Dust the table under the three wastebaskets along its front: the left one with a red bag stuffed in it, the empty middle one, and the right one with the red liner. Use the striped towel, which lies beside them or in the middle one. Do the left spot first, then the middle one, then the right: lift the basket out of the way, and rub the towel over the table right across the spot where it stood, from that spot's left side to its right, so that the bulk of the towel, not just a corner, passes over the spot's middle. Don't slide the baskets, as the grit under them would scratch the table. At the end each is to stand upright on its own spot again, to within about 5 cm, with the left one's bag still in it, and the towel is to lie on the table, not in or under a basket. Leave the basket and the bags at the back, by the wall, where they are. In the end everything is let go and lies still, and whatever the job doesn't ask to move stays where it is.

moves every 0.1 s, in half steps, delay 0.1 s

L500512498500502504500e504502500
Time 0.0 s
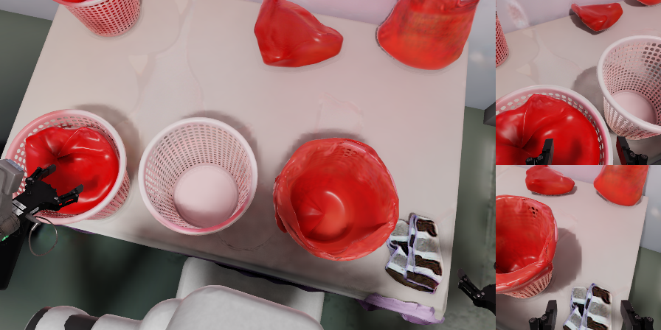C573 R619736269482559579598501521070e569711165 L404737311545558568584500445070e401697187

L503546490501504512500e516510495
L514584479500510518500e531520491
L533606469500516520500e539526490
L549608465500520520500e543526492
L555592469499518516500e539522492
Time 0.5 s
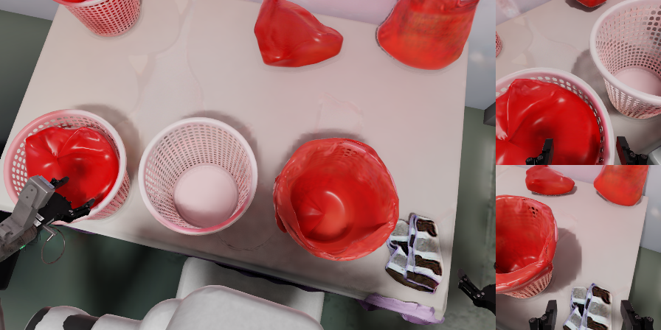C573 R619736269482559579598501521070e569711165 L407754306541564565577513438070e406700186

L542558480501514508500e526516496
L521522492500506502500e512508499
L506506497
L502500500
hold
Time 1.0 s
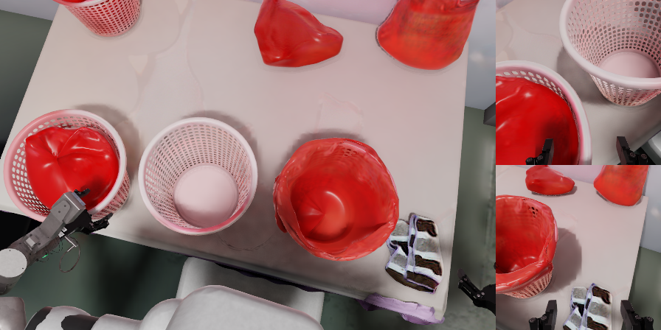C573 R619736269482559579598501521070e569711165 L413765302542567561571518432070e411703185

hold
hold
L503510506500500500464
L503522510500500500464
L501520508500500498475
L501522506500500498493
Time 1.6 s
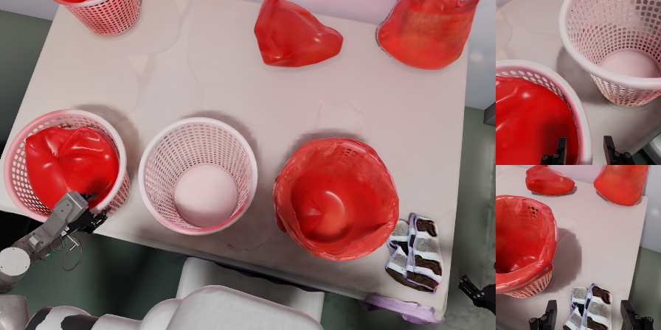C573 R619736269482559579598501521070e569711165 L414767304542567561571517432036e411704187

L501526508
L501530508
L499530508
L499530506
L501530506
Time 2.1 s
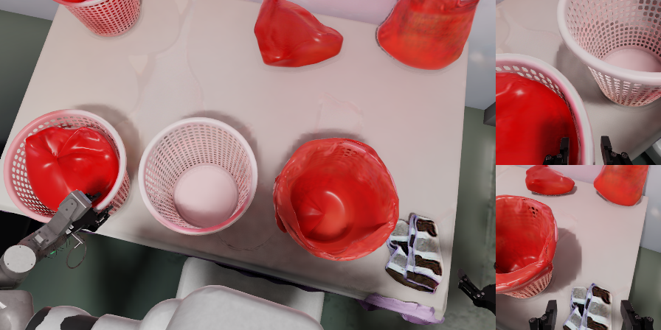C573 R619736269482559579598501521070e569711165 L414773305542567561571517432035e411706189

L500518504500500500464
L500506502500500500464
L500500502500500502477
L500500500500500502484
L498500500500500500484
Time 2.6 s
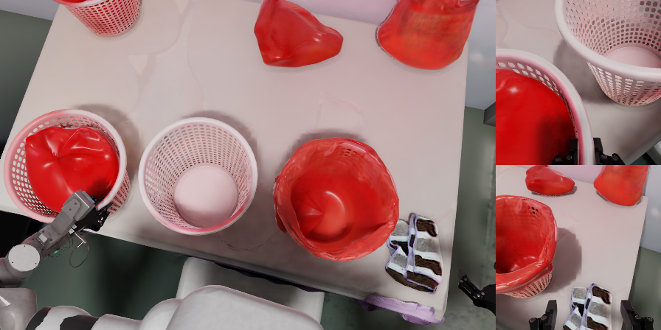C573 R619736269482559579598501521070e569711165 L414776306542567561571518432016e411707190

L498500500500500500484
L498462500
L498422500
L498396504
L498396504
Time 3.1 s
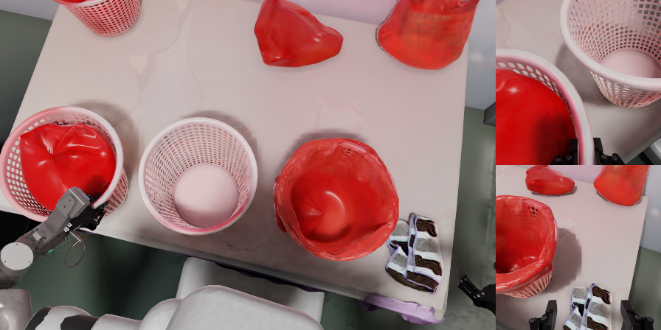C573 R619736269482559579598501521070e569711165 L414767305542567561572516432016e410706188

L500436502
L500476502
hold
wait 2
L503500506e499504506
L510506523502502496490e496516518
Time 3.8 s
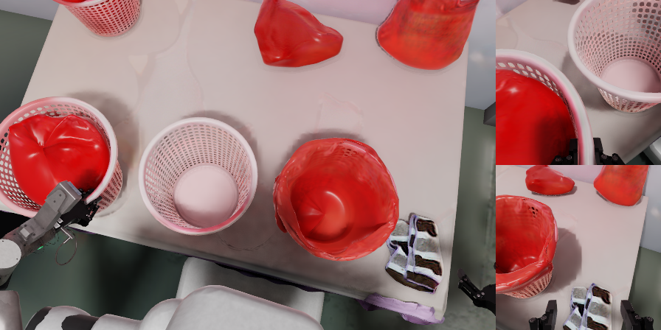C573 R619736269482559579598501521070e569711165 L414757306542567561571517432016e409704188

L520516548503502492490e492534541
L533522571503502488490e489548561
L542524593503502488490e487554581
L550524610503504490490e485556600
L555520622503508492490e486554616
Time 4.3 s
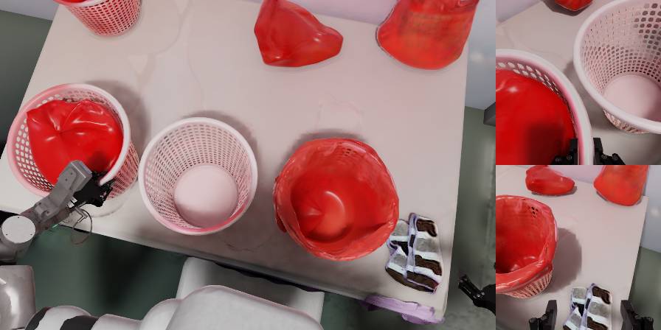C573 R619736269482559579598501521070e569711165 L420763321548563561572512431016e407712200

L554512630501508494490e487544626
L550502632502508498490e486532632
L540494631502508504490e488518632
L529488624501506508490e489506625
L516480615501504510490e490494615
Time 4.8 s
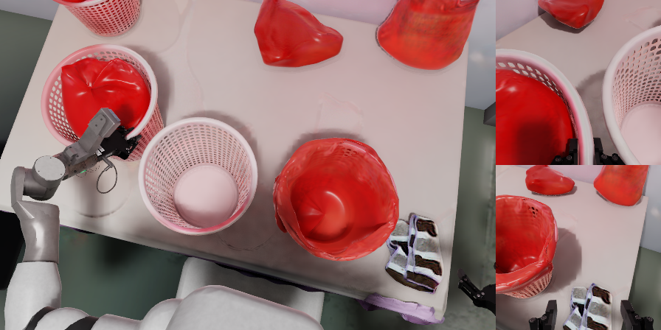C573 R619736269482559579598501521070e569711165 L432766353552564557567511427016e404720231

L505476602503504510490e491486601
L496476587503502510490e491482583
L492478565501500510490e493484561
L493484539501498506490e497488536
L498490518e497494514
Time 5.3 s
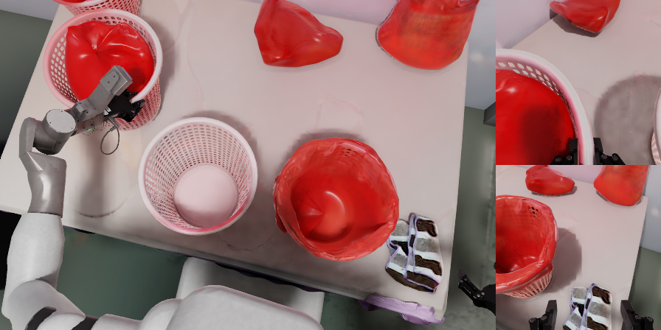C573 R619736269482559579598501521070e569711165 L432762370548567557565517426016e402718249

L499498506
L498498502
L498496502
L498496502
L498496502
L500496502
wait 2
L500510502
L500524502
L500534498
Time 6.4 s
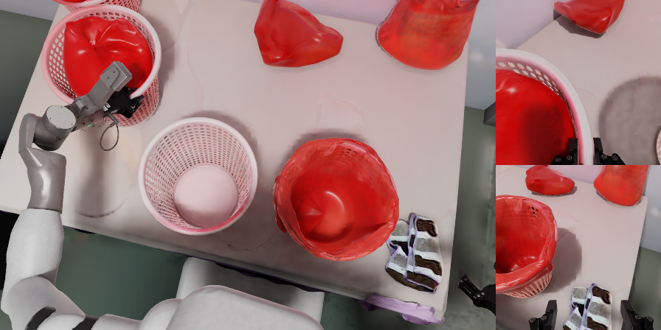C573 R619736269482559579598501521070e569711165 L431762372547567558566517427016e402717251

L502536496
L502534498
L502534498
L502532500
L502534500
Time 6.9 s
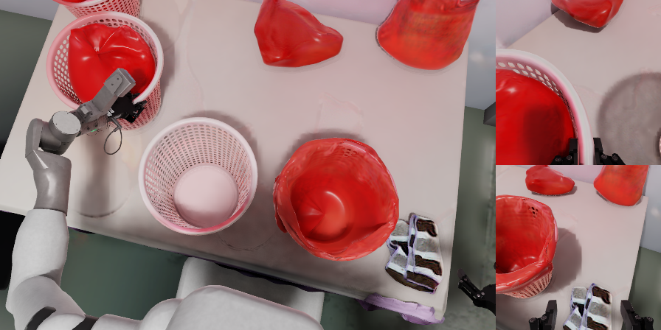C573 R619736269482559579598501521070e569711165 L431770372547567558566517427016e404718251

L502534498
L502534498
L502520498500502500519
L502508498500502500519
L502504498498500500516
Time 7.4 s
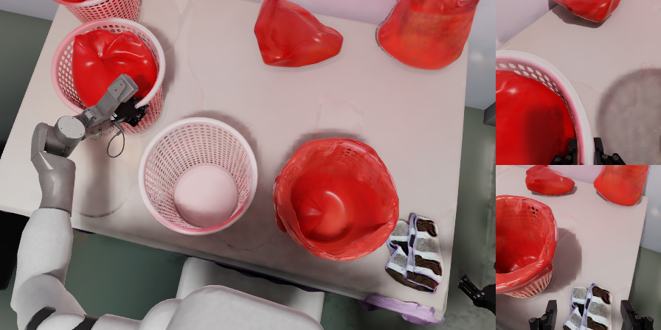C573 R619736269482559579598501521070e569711165 L432776372547566558565518426024e405719252

L502506496
L502506496
L502506496
L502504498
L501474492
L499442486
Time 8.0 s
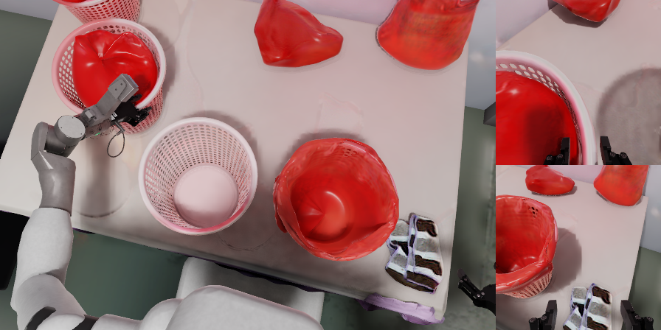C573 R619736269482559579598501521070e569711165 L432775372547567557565517426033e405719252

L497420486
L497420486
L497452492
L498482498
hold
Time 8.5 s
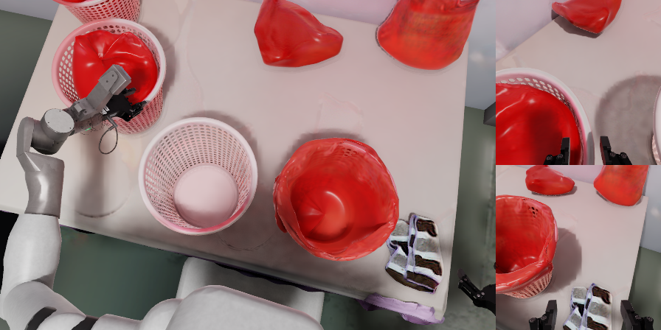C573 R619736269482559579598501521070e570711166 L432761369547567557565517426033e401717249

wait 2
R499500508e504502504
R491502533504498504500e513506511
R482506566509496509500e526512522
R470510595511496513500e539516535
R458514614511494515500e548518544
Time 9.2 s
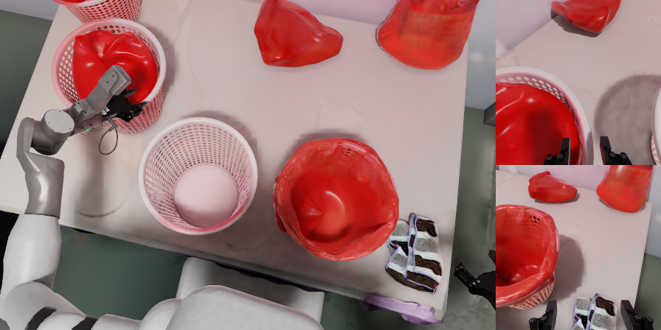C573 R617737277479555581597504522070e573712168 L432761369547567557565517426033e401717248

R445518623508492517500e555518553
R437526626502492518500e562514561
R430534621497492514500e566508564
R429544609493492509500e566502564
R434554590486492505500e562496565
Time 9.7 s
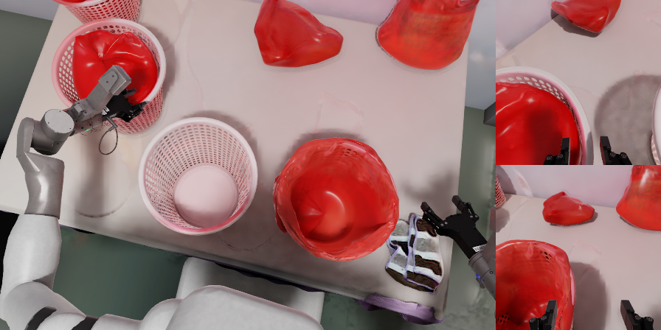C573 R603744307469550581595517526070e587715181 L432761369547567557565517426033e401717248

R444562571482492500500e560490561
R458564552482494496500e553486555
R471562535481498492500e546484546
R484558520481500492500e537484537
R491544511485498491500e529486530
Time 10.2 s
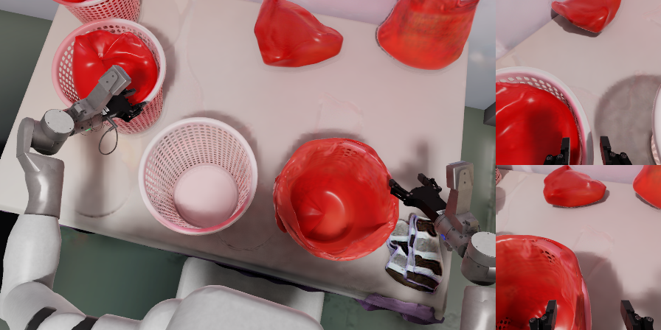C573 R592761321468563570595519526070e600713194 L432761369547567557565517426033e401717248

R500526504491498493500e518490518
R500510502e507496507
R502502502
hold
hold
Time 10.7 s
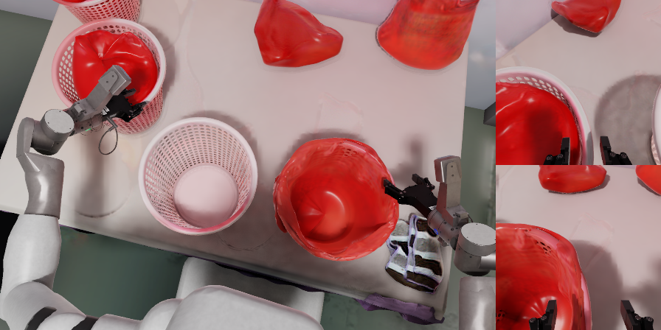C573 R591764322469567568595517526070e603711197 L432761369547567557565517426033e401717248

hold
hold
R498512500500500500478
R494524501500500500478
R492532501500500500486
R492530503
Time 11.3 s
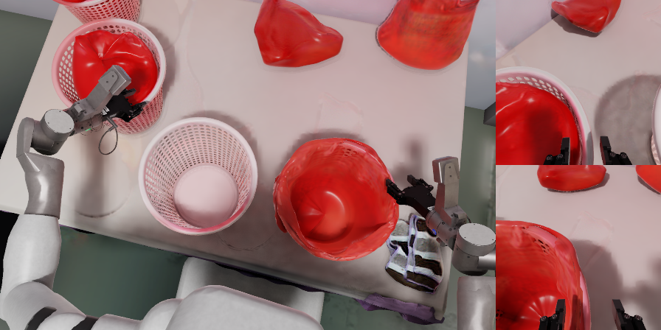C573 R591767322469567568595517526050e602712198 L432761369547567557565517426033e401717248

R492530503
R490530503
R490530503
R490528503
R494518503
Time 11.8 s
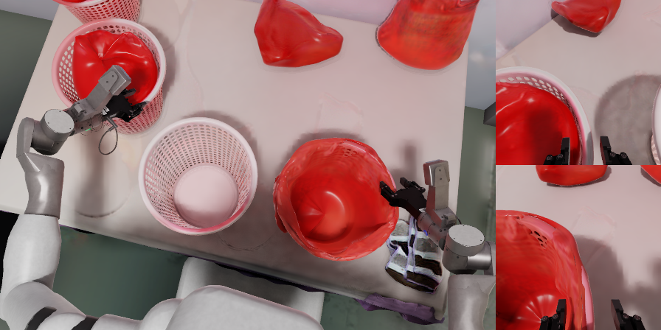C573 R589775322469567568595517526049e600714199 L432761369547567557565517426033e401717248

R496508500500500502460
R498502502500500500460
R498500500500500500462
R498500500500500500481
R498500500500500502483
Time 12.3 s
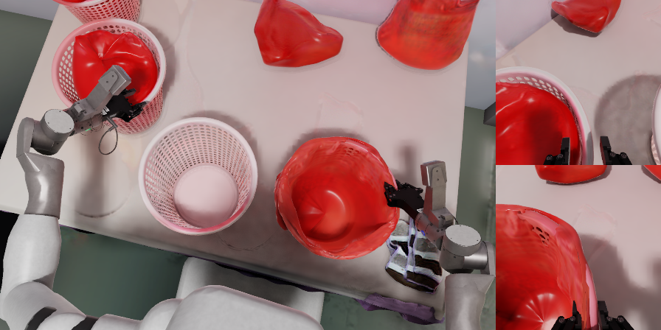C573 R589776322469567567595517526018e600714199 L432761369547567557565517426033e401717248

R498500500500500502483
R498500500500500500483
R498450500
R498402500
R501416508
R503466506
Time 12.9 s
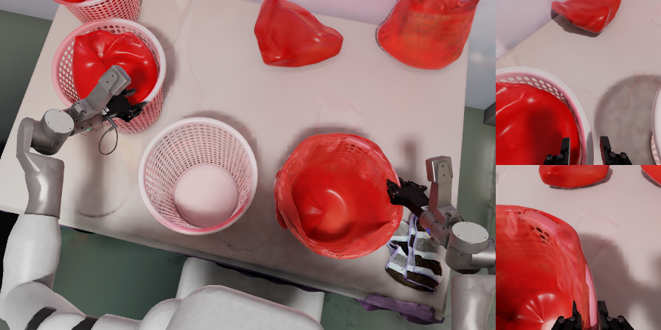C573 R589764323469567568595517526018e601713198 L432761369547567557565517426033e401717248

hold
hold
hold
R509498509502504500490e498502504
R535502535504518502490e496508518
R570508566506534501490e494516543
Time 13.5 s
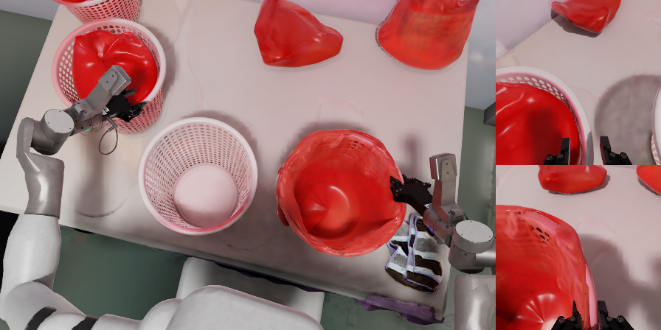C573 R591765324472567569596517523018e601712200 L432761369547567557565517426033e401717248

R594510588506544501490e492520563
R607510597504552502490e489518579
R611510594502554502490e488514587
R602508581500550502490e488508587
R586506567498546502490e489502579
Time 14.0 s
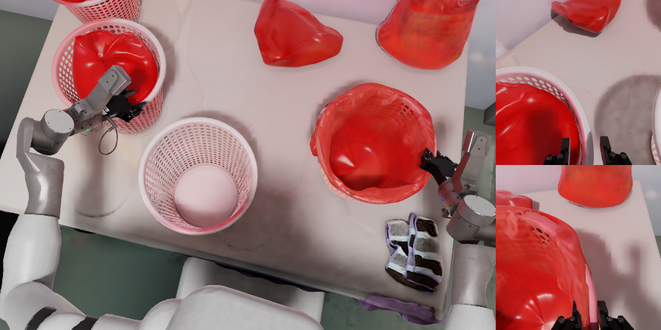C573 R619770344506566575596517477018e599716215 L432761369547567557565517426033e401717248

R563502549498536500490e492498565
R535498531498520500490e496496543
R512496517500508502490e498498520
R501496508
R498498504
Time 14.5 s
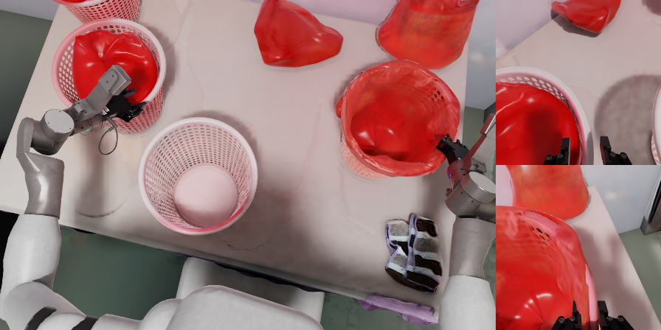C573 R627770350518567572590517461018e598716226 L432761369547567557565517426033e401717248

R500498504
R500498504
R498498504
R498498502
hold
hold
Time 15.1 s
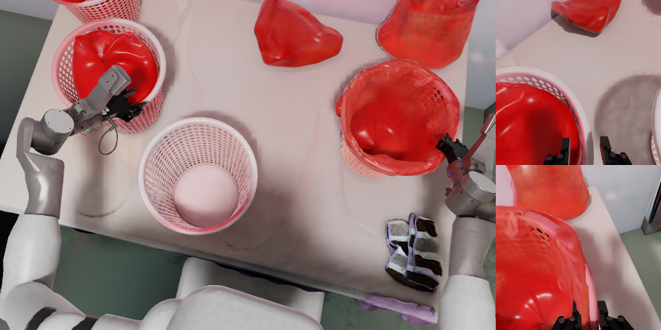C573 R627770351518567572590518461018e598716226 L432761369547567557565517426033e401717248

R500510502
R500522500
R498532498
R498528498
R500514500500498500518
R500502500500498500518
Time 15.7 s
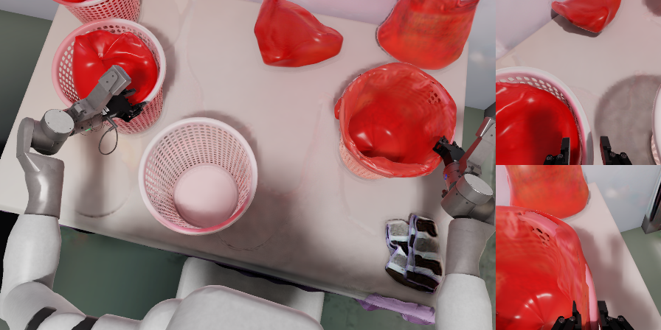C573 R627775351518567572590518461018e597716227 L432761369547567557565517426033e401717248

R502500500500500498515
R504504496
R502504496
R502506496
R502504496
R503474492
R505444486
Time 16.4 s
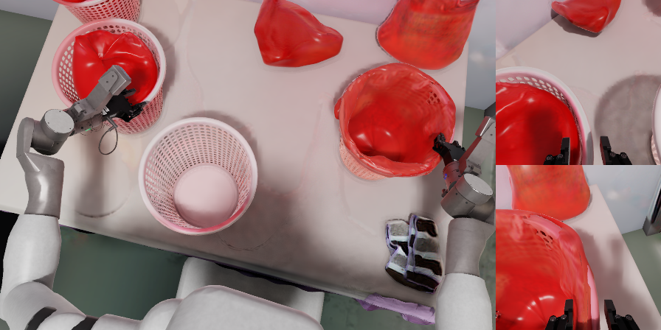C573 R627774351518567572590518461034e597716226 L432761369547567557565517426033e401717248

R509420487
R509420487
R507452491
R506482497
hold
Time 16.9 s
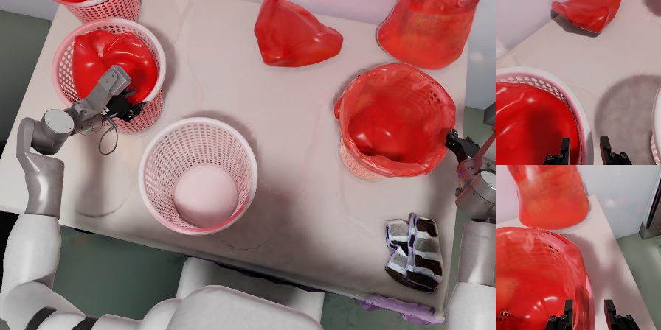C573 R628760349518566572591517461034e601714222 L432761369547567557565517426033e401717248

hold
R505508484496500500500e507496491
R515524440484498501500e523486464
R522542388470494501500e544468434
R522546345460488500500e558446412
R510544322452482498500e564424408
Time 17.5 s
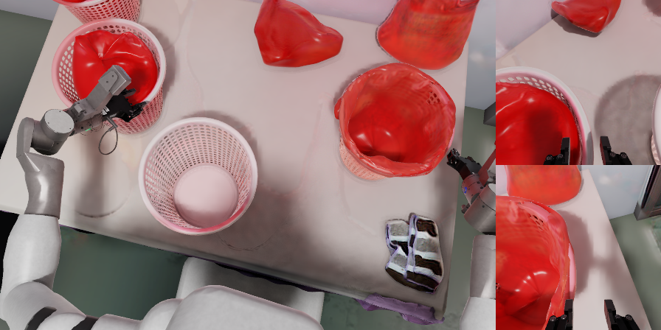C573 R630766333514577563591514462034e606710215 L432761369547567557565517426033e401717248

R494536320447478497500e563410418
R479526333450476498500e553408439
R474516364458478500500e540422458
R482508411474484498500e524448478
R493502463490492497500e509476491
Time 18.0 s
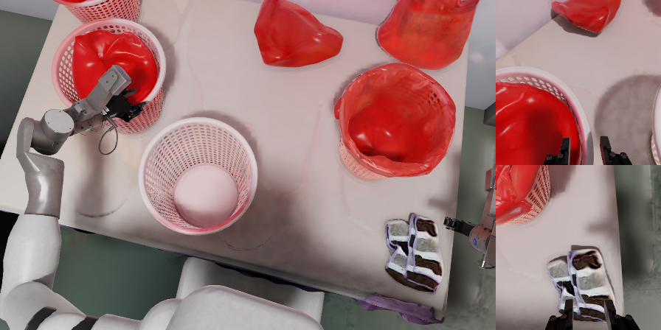C573 R626772294506596528597501477034e618692199 L432761369547567557565517426033e401717248

R497500490
hold
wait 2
R506512501500506502500e496510502
R518548504504520504500e484532503
R527596506508538503500e469560509
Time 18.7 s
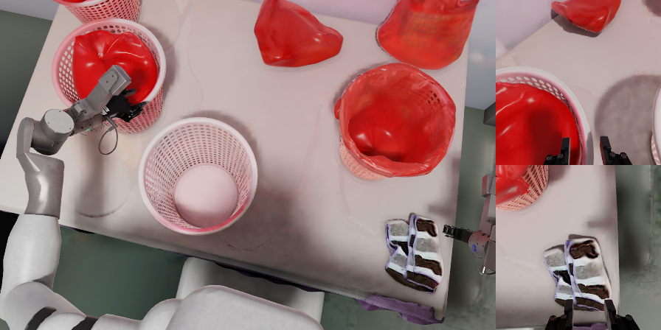C573 R627774293507596528597501475034e618691198 L432761369547567557565517426033e401717248

R522640496506548503500e451580514
R503664484502552504500e440590523
R484670475498550502500e433588532
R463654471496542500500e433576536
R456620476496532498500e441558533
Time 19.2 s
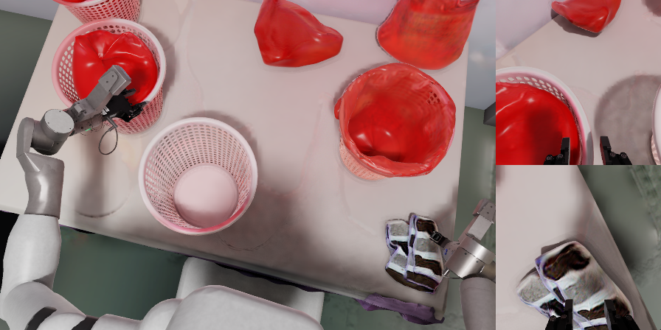C573 R629813289519595526576502435034e606709203 L432761369547567557565517426033e401717248

R463574485496518498500e460536524
R480530498498506500500e483516514
R496506504
R500500504
hold
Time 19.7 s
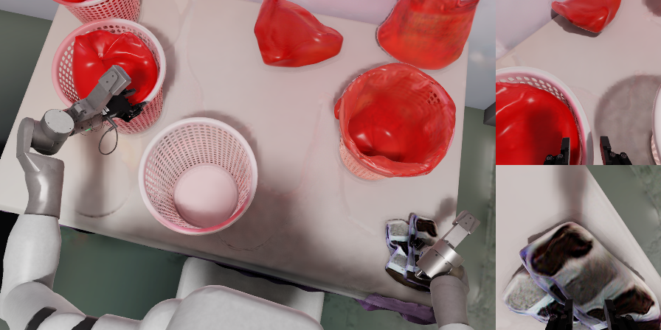C573 R624822287522595522571500429034e599716207 L432761369547567557565517426033e401717248

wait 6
R500504500
R500508500
R500508500
R500508500
R500508500
R500508500
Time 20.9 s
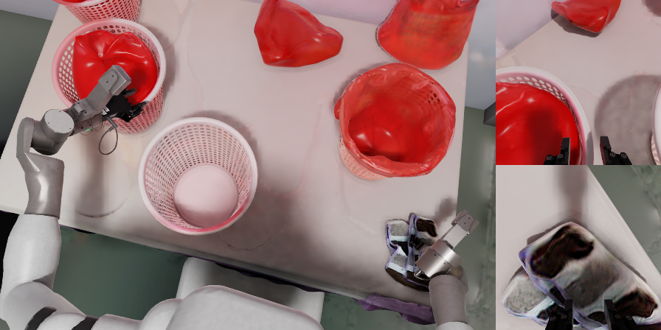C573 R624824287522595522571500429034e599716207 L432761369547567557565517426033e401717248

R500508500
R500508500
R500508500
R500508500
R500508500
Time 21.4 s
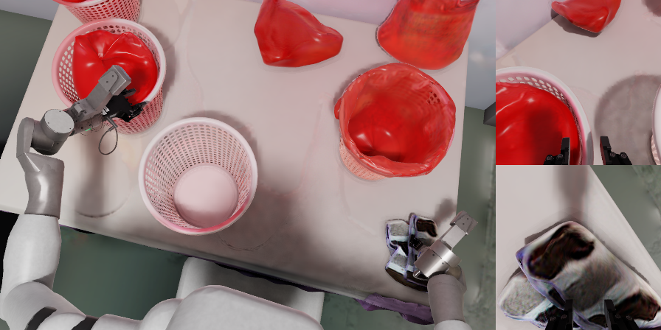C573 R624826287522595522571500429034e598717208 L432761369547567557565517426033e401717248

R500508500
R500508500
R498508500
R500500500
R500500500
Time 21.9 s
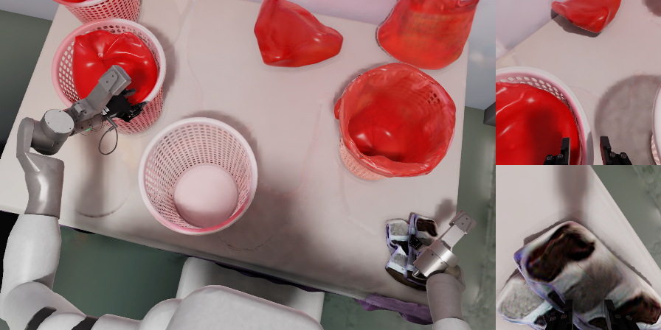C573 R625827287522595523571500429034e598717210 L432761369547567557565517426033e401717248

hold
hold
R500500498500500500466
R500500498500500500466
R500502498500500500477
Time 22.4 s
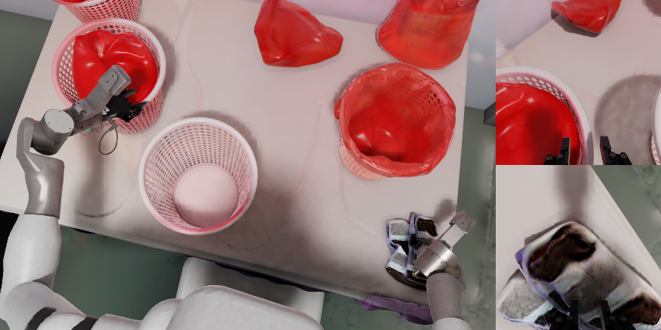C573 R625827288522595523571500429017e598717210 L432761369547567557565517426033e401717248

R500502498500500500489
R500500498500500500490
R500500498500500500490
hold
hold
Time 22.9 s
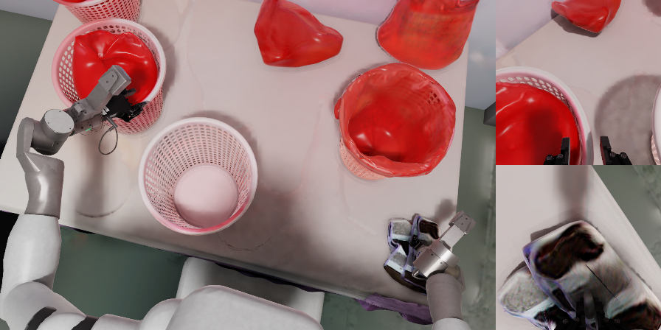C573 R624827287522595523571500429010e598717210 L432761369547567557565517426033e401717248

hold
hold
hold
hold
hold
hold
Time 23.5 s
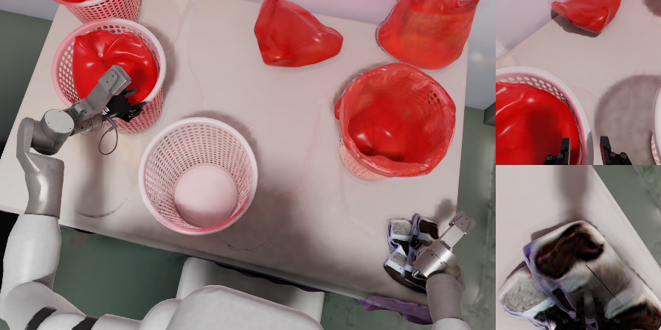C573 R624827287522595523571500430010e598717209 L432761369547567557565517426033e401717248

R502480500
R500460500
R500430504502494498490
R499412506504490496490
R490402519507486493490
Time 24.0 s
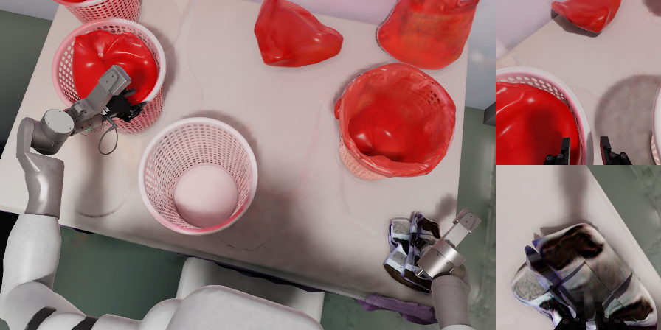C573 R624815288522594524573501432010e601714205 L432761369547567557565517426033e401717248

R478402528509482493490
R465422539507484493490
R464442543505488493490
R456450550506490497490
R457450554506488497490
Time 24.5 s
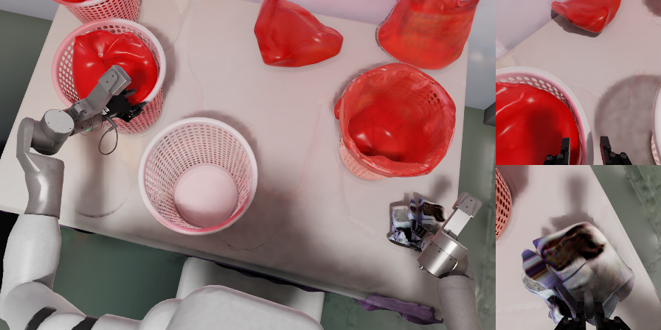C573 R617797296524592532580500441010e605710201 L432761369547567557565517426033e401717248

R473468537504492498490
R489488517
R498498504
hold
hold
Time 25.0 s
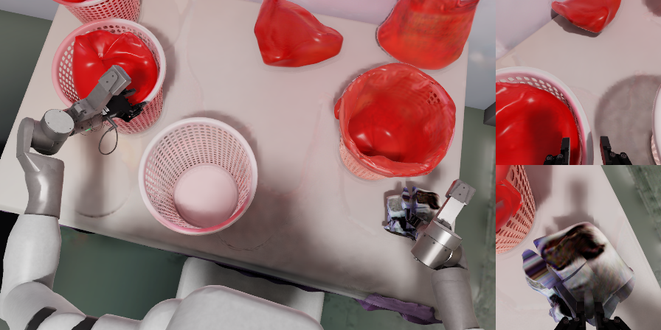C573 R614793301523591534582500443010e605710203 L432761369547567557565517426033e401717248

hold
hold
hold
R476512498498496502490e492508501
R411538494492484503490e468528507
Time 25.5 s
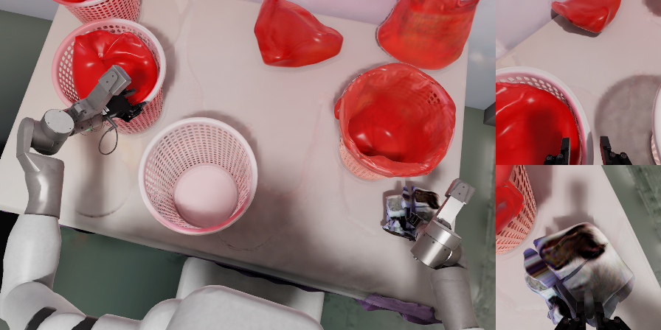C573 R613793301523591534583500444010e603712203 L432761369547567557565517426033e401717248

R323564492488468505490e439552515
R243566497489454507490e410566524
R195542505495444509490e390568532
R184504514503440508490e383558537
R206468516509444505490e389544536
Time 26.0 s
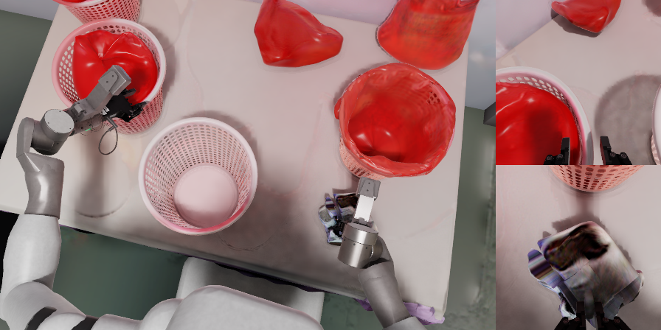C573 R554805301508594534598498481010e585724209 L432761369547567557565517426033e401717248

R263450517512456505491e407530532
R347456514510472505491e440516521
R438478506504488502491e475506508
R488494503
hold
